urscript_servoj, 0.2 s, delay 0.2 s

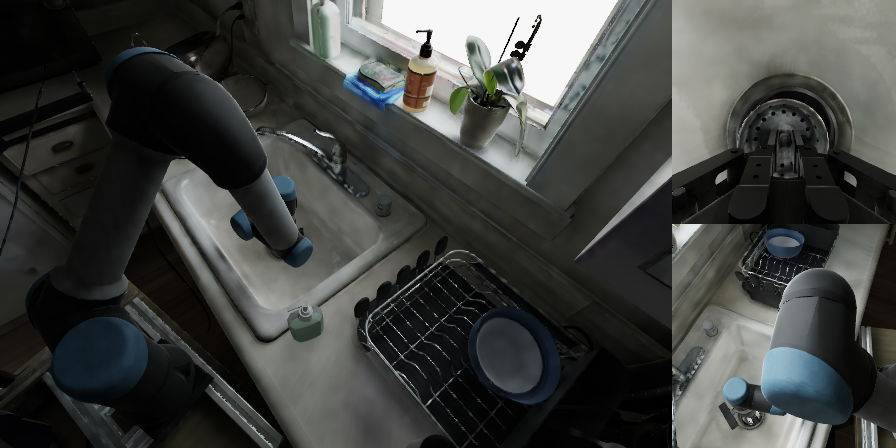R joints -188 -42 121 -165 -85 -48, 496 88 -178, -4 10 -99, 64 -76 -10, 12. Camera 83 -382 744, 50 32 -80, 54 -84 0
servoj([-3.2848, -0.7391, 2.1083, -2.8876, -1.4775, -0.8458])
rq_move(219)

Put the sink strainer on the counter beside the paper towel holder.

servoj([-3.2409, -1.0891, 2.1984, -2.6764, -1.4621, -1.0482])
rq_move(255)
